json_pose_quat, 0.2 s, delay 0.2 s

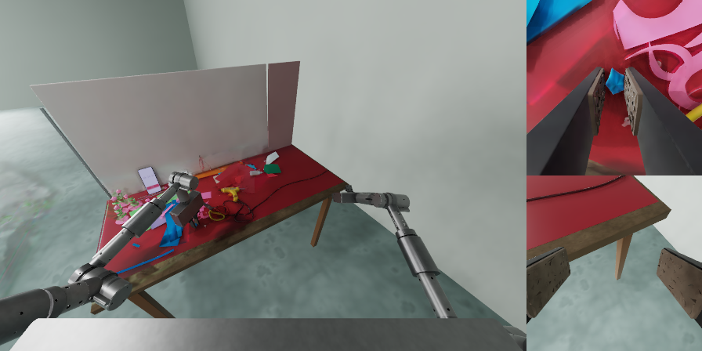R 730 -398 89, 73 1 -68, 1 -100 0, 78. L 617 343 14, 1 0 -100, 92 -39 1, 16. Base. Camera 80 -1 754, 78 1 -63, 0 -100 -1
{"right": {"position": [0.730, -0.398, 0.089], "rotation": [0.001, -0.916, -0.006, -0.401], "gripper": 0.078}, "left": {"position": [0.617, 0.343, 0.014], "rotation": [0.004, 0.832, 0.554, 0.002], "gripper": 0.016}, "base": [0.000, 0.000, 0.000]}

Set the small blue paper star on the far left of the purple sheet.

{"left": {"position": [0.613, 0.344, 0.030], "rotation": [0.000, 0.833, 0.553, 0.001], "gripper": 0.014}}
